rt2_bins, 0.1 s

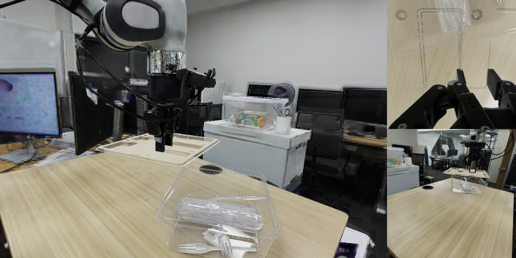R 513 -238 185, -3 -2 -100, -97 -22 4, 34. Camera 141 -591 341, 79 57 -21, 59 -81 5

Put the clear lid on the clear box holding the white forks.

0 127 120 129 128 128 132 255
